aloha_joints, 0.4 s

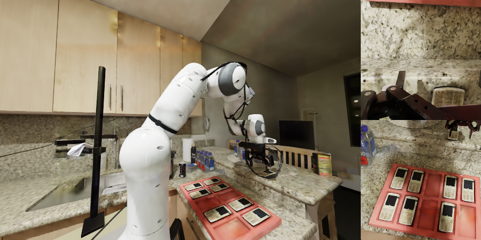R joints -26 34 19 -97 -14 132 15, 675 -114 183, 4 -1 -100, 27 96 0, 86. Camera -126 -287 467, 65 76 5, 76 -65 -1
[-0.462, 0.591, 0.339, -1.701, -0.240, 2.297, 0.266, 0.97]

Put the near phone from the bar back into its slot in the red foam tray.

[-0.322, 0.985, 0.290, -1.065, -0.262, 2.025, 0.272, 0.98]
